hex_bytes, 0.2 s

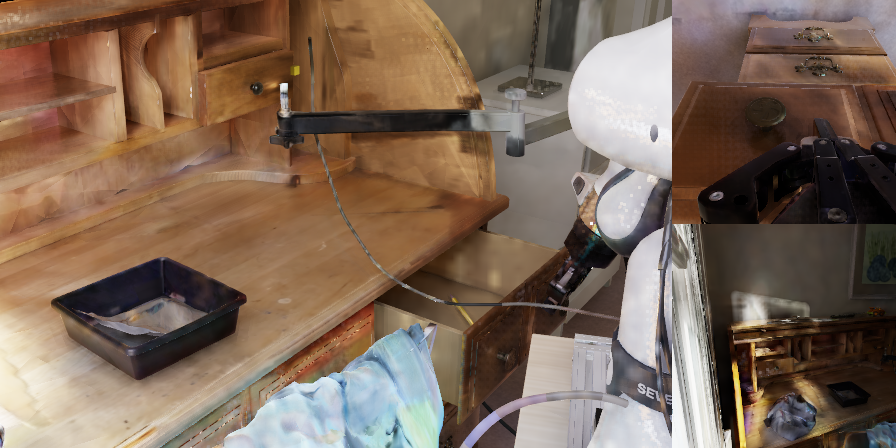R 329 629 1117, -29 92 27, -60 5 -80, 0. Camera 715, 0 40 91, 100 0 0

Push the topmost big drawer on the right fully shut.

7358088797F07768BBFEA
